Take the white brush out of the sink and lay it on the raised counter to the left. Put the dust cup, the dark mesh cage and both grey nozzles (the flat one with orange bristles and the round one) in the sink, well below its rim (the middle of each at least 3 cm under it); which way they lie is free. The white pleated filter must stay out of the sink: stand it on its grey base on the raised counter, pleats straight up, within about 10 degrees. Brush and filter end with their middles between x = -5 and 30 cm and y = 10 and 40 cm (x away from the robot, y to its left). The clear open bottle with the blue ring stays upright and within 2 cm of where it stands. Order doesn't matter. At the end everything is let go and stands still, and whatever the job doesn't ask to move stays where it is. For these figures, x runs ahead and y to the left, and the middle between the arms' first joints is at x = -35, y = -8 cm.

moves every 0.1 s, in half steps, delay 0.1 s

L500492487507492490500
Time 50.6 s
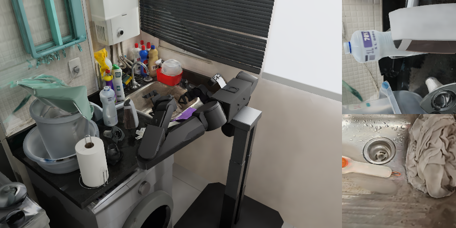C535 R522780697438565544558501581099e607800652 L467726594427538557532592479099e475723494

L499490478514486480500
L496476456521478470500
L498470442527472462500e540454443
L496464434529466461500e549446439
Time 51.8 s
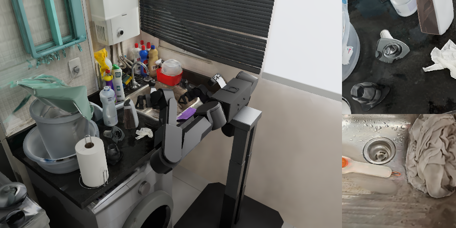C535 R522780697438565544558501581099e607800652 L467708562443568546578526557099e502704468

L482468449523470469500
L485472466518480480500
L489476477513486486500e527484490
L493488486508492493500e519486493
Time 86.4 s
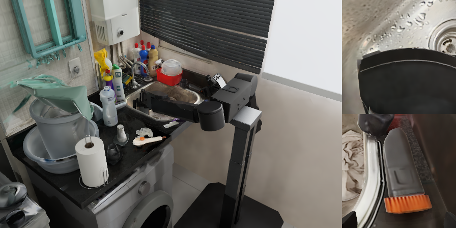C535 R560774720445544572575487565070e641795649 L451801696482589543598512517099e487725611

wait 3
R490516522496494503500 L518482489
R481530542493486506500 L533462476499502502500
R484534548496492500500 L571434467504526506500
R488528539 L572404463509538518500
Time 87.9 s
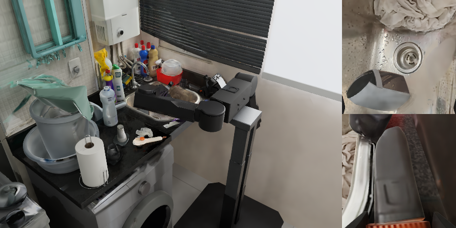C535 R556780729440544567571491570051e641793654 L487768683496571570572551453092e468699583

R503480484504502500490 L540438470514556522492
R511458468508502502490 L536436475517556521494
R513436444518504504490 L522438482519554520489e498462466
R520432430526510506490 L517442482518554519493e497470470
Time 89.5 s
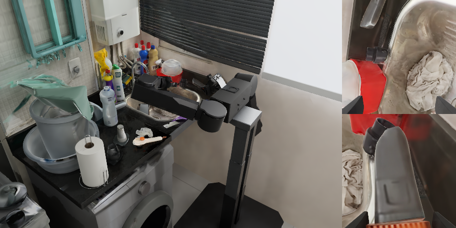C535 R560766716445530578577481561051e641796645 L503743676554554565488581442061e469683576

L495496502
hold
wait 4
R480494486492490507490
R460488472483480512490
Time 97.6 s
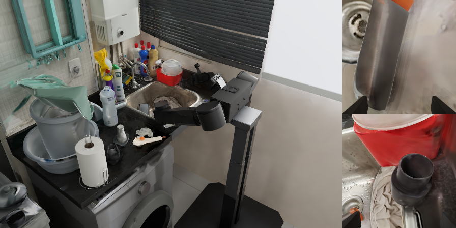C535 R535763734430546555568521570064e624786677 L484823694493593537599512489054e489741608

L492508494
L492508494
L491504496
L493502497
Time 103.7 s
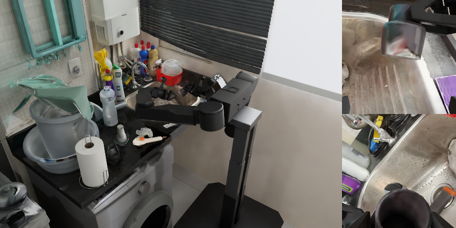C535 R526756691420523556551575542048e609800651 L506759678574542552563483424084e468719585

R487506485497494501490 L593540537514504504500
R493506492e494502489 L579534526507506499500
R492504494e495504487 L552520516503504495500
R494506495 L521510508
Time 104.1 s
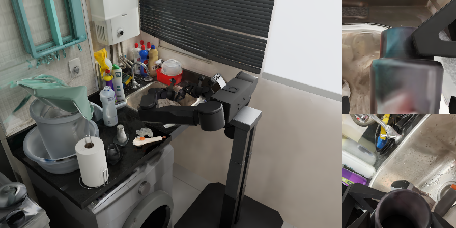C535 R524756688418522553548576543048e608801648 L520765685574541553561489422084e470725589

R497504501 L510512502
R497504501 L507512499
R497502501 L507510499
R497504501 L505508498501500498460
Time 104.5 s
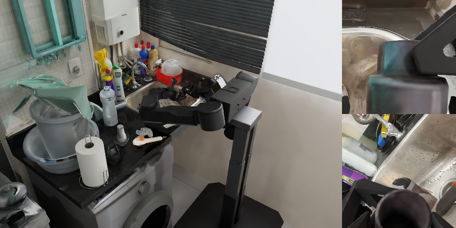C535 R524757688418522553548576543048e608801647 L521765685574541553561489422084e471726590

L504508500501500498460
L505508498501500498460
L504508502501498498460
L503506499501498498460
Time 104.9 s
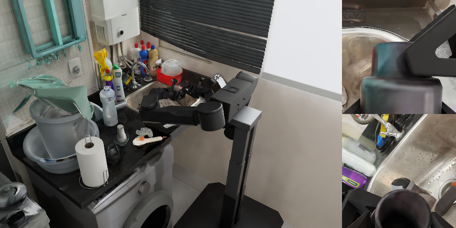C535 R524757688418523553549576543048e608801647 L521765685575540553561489421054e471726590

L500506500500498500460
R499498497 L501504498
hold
hold
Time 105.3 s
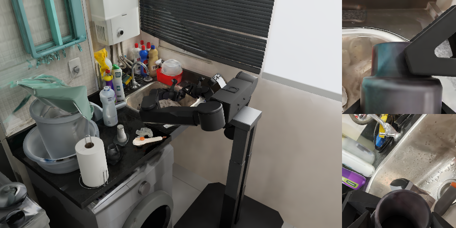C535 R524757689419523553549576542048e608801647 L521766685575540554562489422054e471727589

hold
hold
R500498500500500500517
R500498500500500500517
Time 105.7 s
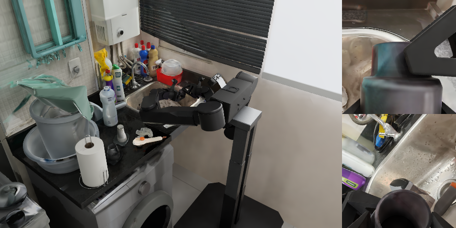C535 R524757689419523553549576542048e608801647 L521766685574540554562490422054e471727589

R500498500500500500516
L500496500
L500494500
L497496501
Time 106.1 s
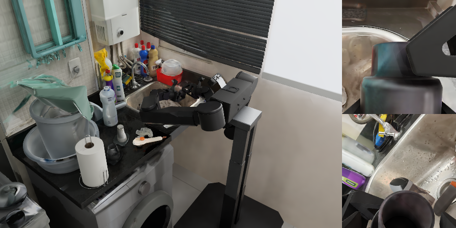C535 R524757689419523553549576542063e608801647 L522766685574540554562489422054e471728589

L497494501
R524494487 L499496502
R545488475503502499500
R564488481515506496500 L489506506488492497490
R572496496525510490500 L475516510479482492490
R580508527537518482500 L455536521469468495490
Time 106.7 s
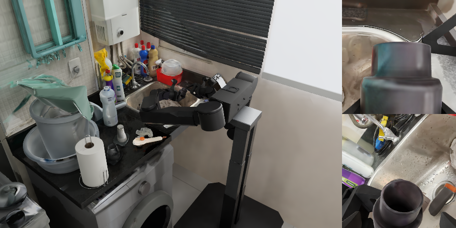C535 R533755687421521558552572545063e614801645 L521766686574540554564484425054e471728589

R577512543545522479500e610484492 L444548525460458495490
R573522547541522475506e602480490 L441562527460454501490
R562526547533522478506 L440566529461450504490
R542522537524516482505 L445570532463450509490
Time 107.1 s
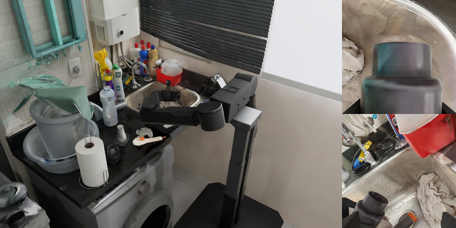C535 R546755693432510573566550555067e633799644 L510776692556555563583466456054e472728590

R531522528515512487500 L453570535464452516490
R517514517508506493500 L467574538467454520490
R509514509501502494500 L472576542467454522490e549520565
R506510507 L458590524466454521490e553530560
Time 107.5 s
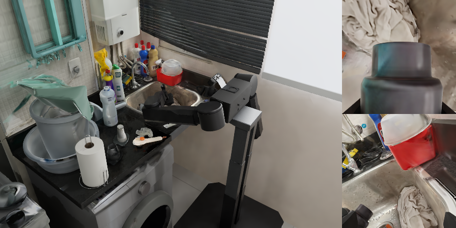C535 R551756697437506577572541556070e640796644 L497792699519578559597474503054e477729598

R504508506 L453604511466450515490
R504510506e501502487 L466604484470462508490
R504508506e501502487 L477594465475476502490
R505510504 L484586468484486497490
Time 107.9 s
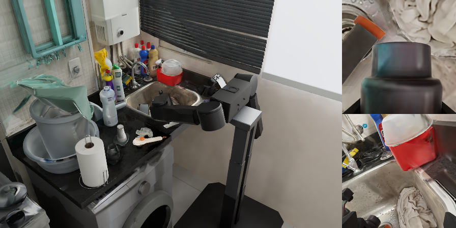C535 R551756697437505577573539557070e640796644 L493807700502588547594483529054e485734606

R500508500 L485584480492492498490
R498504499 L489568490496494500490
L499550497
L498528504
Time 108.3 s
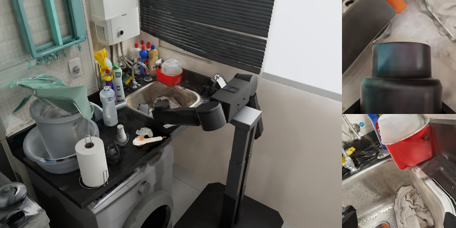C535 R552757698437507578573539556070e640796644 L491821696502590543592482534054e488740607

L493518501
L493514497497498501527e507516499
L495512496497498501527e505516498
L503510499500496496525
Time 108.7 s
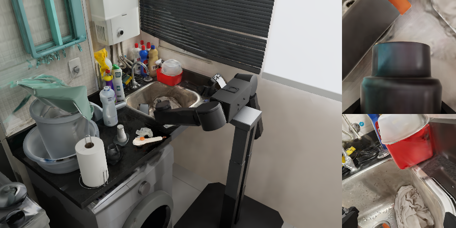C535 R552757698437507578573539556070e640796643 L490823696500591542593485533064e490742608

L500508500498498499506
L498506499
L500506500
L501504498
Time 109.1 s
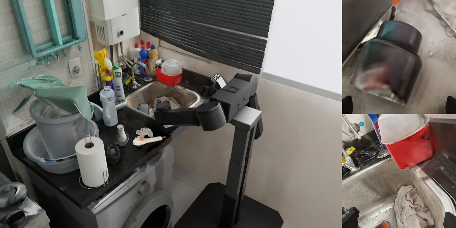C535 R552757698437507578573539556070e640796643 L490823696500591542593484534079e490743608

hold
hold
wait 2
L507478490
L514454480
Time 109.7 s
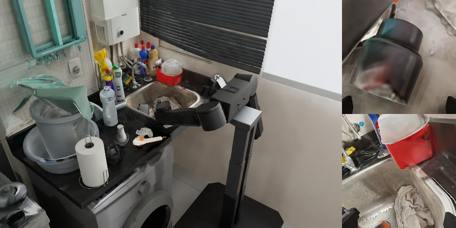C535 R552757698437507578573539556070e640796643 L490824696499591541592484536079e489742607

L521410465507504503500
L496378452512500512500
L480362440515500516500
L483368432514500518500
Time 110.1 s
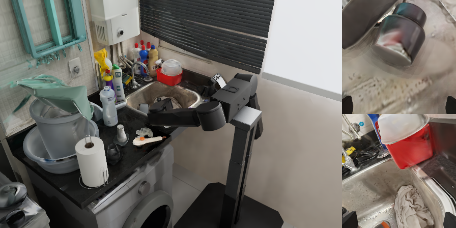C535 R552757698437507578573539556070e640796643 L489811687493591541590488541079e480738598

L486378425512500517500e438452416
L482380421512500517500e445454415
L477388412512496512500
L471390407510494516500
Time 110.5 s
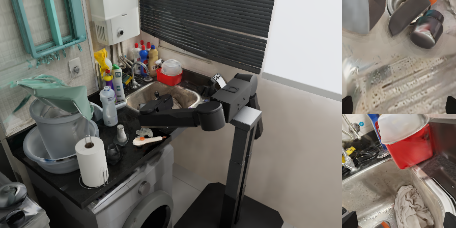C535 R552757698437507578573539556070e640796643 L483790671480587546588496547079e468729582

L468394403510494516500
L470402400510494516500
L467414392509490513500
L467420387506490511500
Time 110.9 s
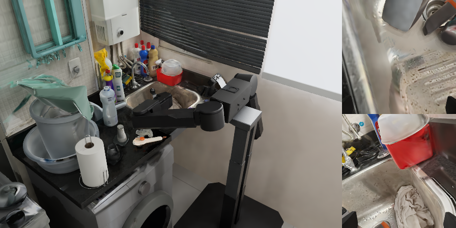C535 R552757698437507578573539556070e640796643 L473772649466581547583502556079e461718563

L467428383506490511500
L463430381506488511500e492462381
L462444374505486509500e500472372
L464454375504486506500
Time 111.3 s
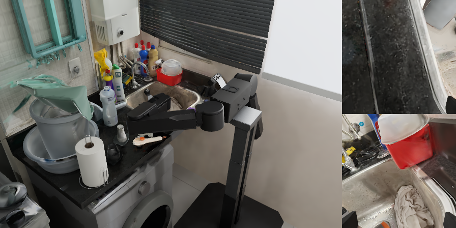C535 R552757698437507578573539556070e640796643 L465762629457578545577506564079e459712544

L460456373504484506500
L458458372504484506500
L461470371503482504500
L460474369503480504500
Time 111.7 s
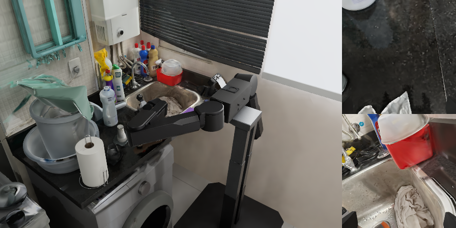C535 R552757698437507578573539556070e640796643 L456757605449577540568507573079e463708518

L461476371503482504500e568496360
L461482367504480502500e581496364
L460492364502478501505
L462494363498478499505
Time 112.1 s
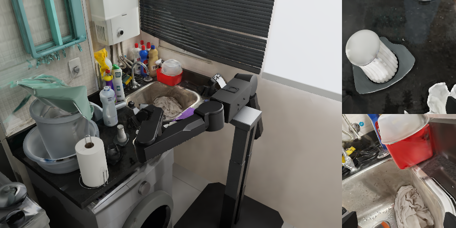C535 R552757698437507578573539556070e640796643 L447753580443575534558507581080e476706493

L456490367500478500500
L451492364500476500500
L452494376500476500500
L461496394500478500500
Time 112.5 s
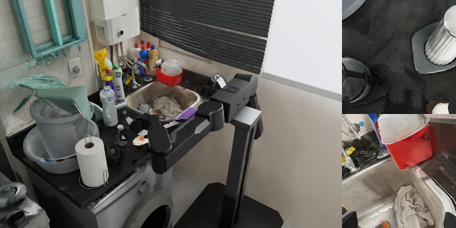C535 R552757698437507578573539556070e640796643 L440751556440575527548507587083e493702475

L473498426500484500500
L482500445501490498500
L491500472
L496500480
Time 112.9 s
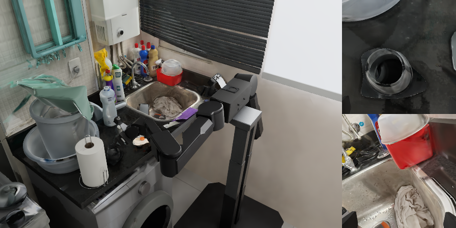C535 R552757698437507578573539556070e640796643 L435751544438575523542507591083e501701469

L500500491
L502500492
L502500492
L502500492
L501500494
hold
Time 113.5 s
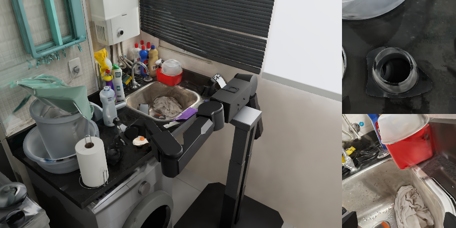C535 R552757698437507578573539556070e640796643 L434751543438575522540506591083e502700469

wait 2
L483518503498494495500
L466536506498490490500
L454554514499492488500
L455568521498496490500
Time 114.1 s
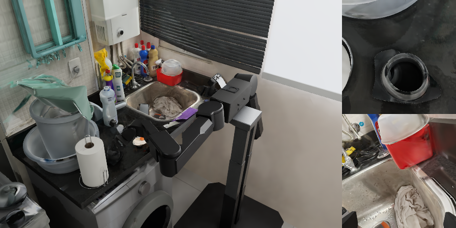C535 R552757698437507578573539556070e640796643 L429755543439577519535505594083e499701471

L466556511496496494500
L479540508
L489524508
L495518506
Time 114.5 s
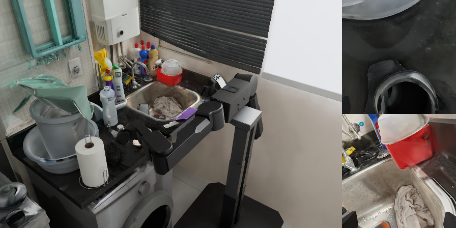C535 R552757698437507578573539556070e640796643 L424762543440578517533505594083e493703475

L500514509499502497460
L501512512499504497460
L502512510499504497460
L503510508499502497460
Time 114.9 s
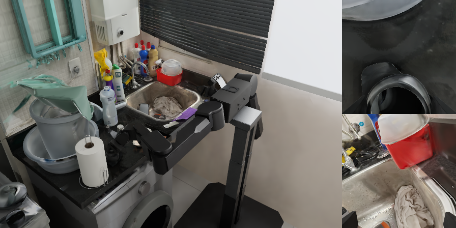C535 R552757698437507578573539556070e640796643 L423762543440579517533505594055e492703476

L503510508499502497460
L503510508499502497460
L503510508
L504510506
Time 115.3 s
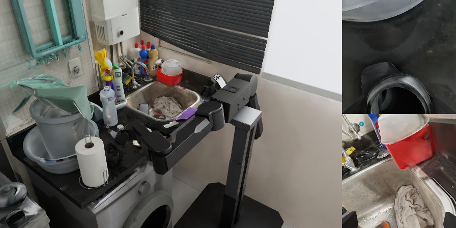C535 R552757698437507578573539556070e640796643 L423762544440578517533505594055e492703476

L514486507498500499490
L527464504
L551446504496496503490
L569432508498496510490
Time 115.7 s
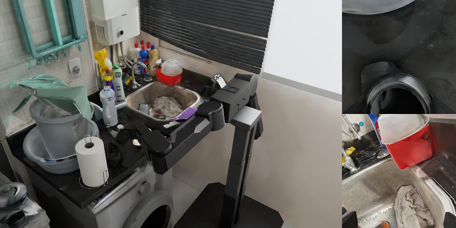C535 R552757698437507578573539556070e640796643 L426762543443581513530507595055e492703476

L562434514501500512490
L545444512504502511490
L518460508504502511490
L506468505505502509490
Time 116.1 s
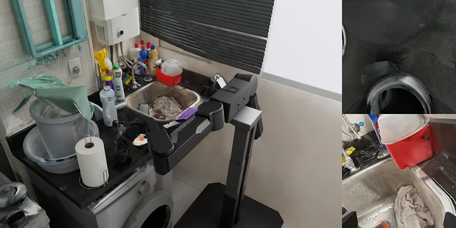C535 R552757698437507578573539556070e640796643 L436756544442581509528509596055e494702474

L500472500503500508490
L498472499503500508490
L497470501503500508490
L497472501503500508490
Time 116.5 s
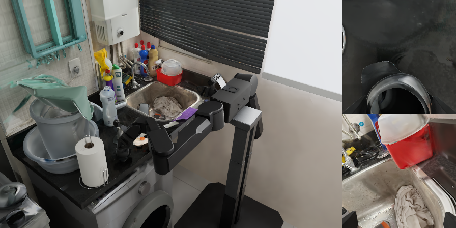C535 R552757698437507578573539556070e640796643 L437755544441580510528509595055e494702474

L497480501504500506490
L501492498
L500494500
hold
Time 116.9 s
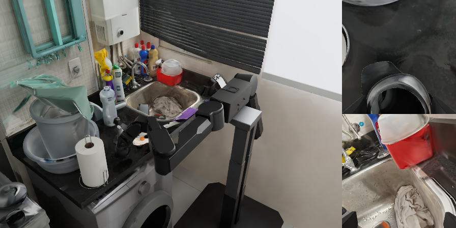C535 R552757698437507578573539556070e640796643 L436752544439578511528509596055e495702473

hold
hold
hold
L518490522500506496490
L535478543500512491490
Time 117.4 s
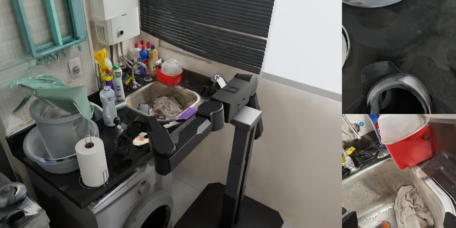C535 R552757698437507578573539556070e640796643 L437752544440579510528509596055e494702474

L550464583501520489490
L560462617500526485490
L559470643500528487490
L552478644498524490490
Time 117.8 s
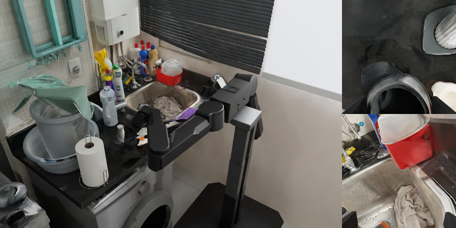C535 R552757698437507578573539556070e640796643 L448745561450585516539505592055e484702485

L548494648493522490490
L542506646491518491490
L533514646490514493490
L519516644488510497490e446456678
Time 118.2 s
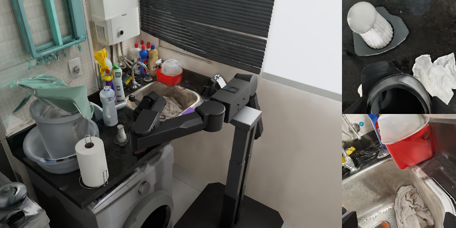C535 R552757698437507578573539556070e640796643 L458744590458589519551505586055e467699513

L511520642487506499490e465458678
L505516641487504500490
L503524640487502499490
L504528639487500499490
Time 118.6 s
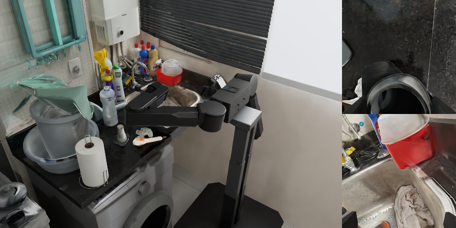C535 R552757698437507578573539556070e640796643 L461746615460590516556510582055e461694542

L504532639487498499490
L505538639486498496490e533494650
L505552635486498496490e541506643
L495550634490500502490
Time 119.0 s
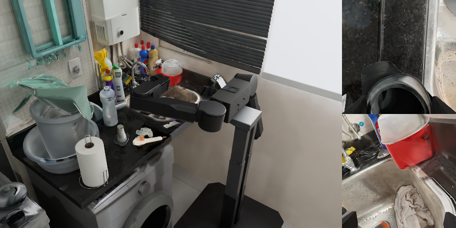C535 R552757698437507578573539556070e640796643 L465751642463592510559515579055e465693571

L493568627494498499490
L496594617494496495490
L498618598494498493490
L493624585499496493490e545590578
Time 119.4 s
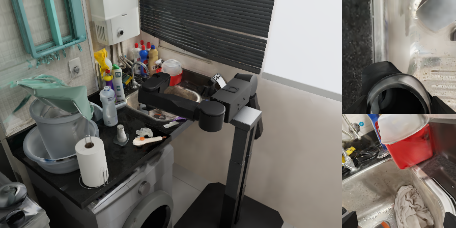C535 R552757698437507578573539556070e640796643 L467763667464593509564518575055e473701593

L490640555502496490490e533604548
L487650533504496491490
L488658507504496491490
L488658492504496491490
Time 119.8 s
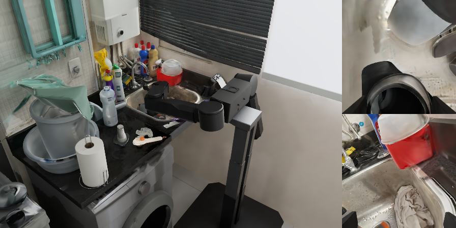C535 R552757698437507578573539556070e640796643 L466787679468594514566512574055e479719603

L493634490503498493490
L492614489501496494490
L492580494
L495556496498494499490
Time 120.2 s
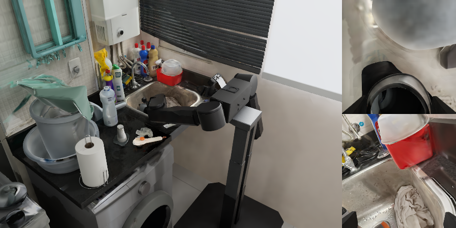C535 R552757698437507578573539556070e640796643 L464809679472594518567506574055e481734602

L498536495
L499536488496496500490
L499534484494496499524
L500534482495496497524
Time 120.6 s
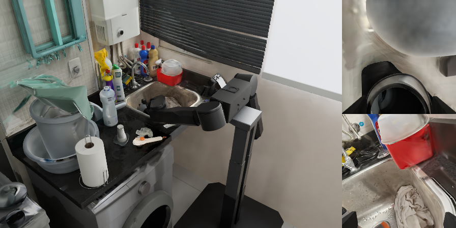C535 R552757698437507578573539556070e640796643 L464811681471594519567506574055e483737603

L500532482495496497522e505526494
L501526487496498498505
L504524491
L501522487
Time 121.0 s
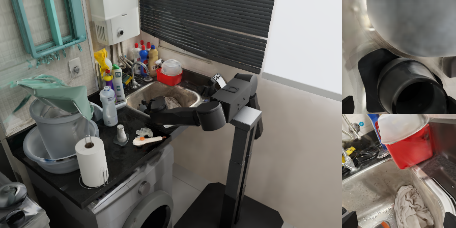C535 R552757698437507578573539556070e640796643 L463813680471594518567506574077e483739603

L501516489
L503510495
L501504498
hold
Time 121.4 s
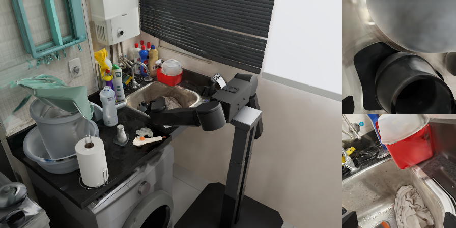C535 R552757698437507578573539556070e640796643 L464815679472594517566506575077e484740603

hold
hold
L510482493
L520460490
L540440503505510503500
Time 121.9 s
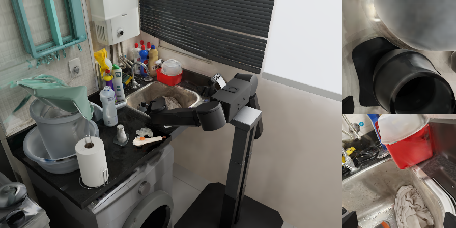C535 R552757698437507578573539556070e640796643 L465815677472595515564507577077e483740602

L538426513511514505500
L545408527517524510500
L552400535525532514500
L558386527530540516511
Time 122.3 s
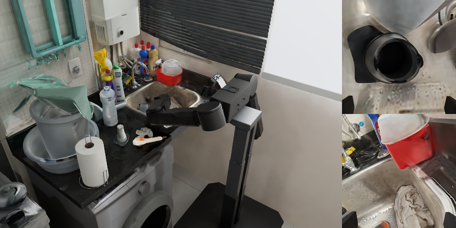C535 R552757698437507578573539556070e640796643 L472804678470592523570505571077e479736598

L558374512534544518511
L542380495530540516515
L534394485525534514510
L524420487520524509509e472482456
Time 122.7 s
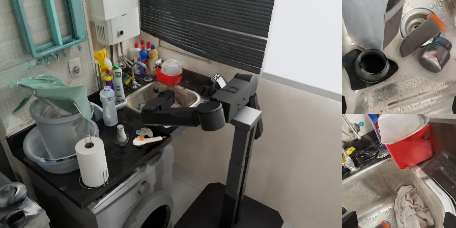C535 R552757698437507578573539556070e640796643 L479785679468583547584502554093e472731590

L519436491514518507505e480490467
L515464496508510502500
L512480499504506502500
L507486499
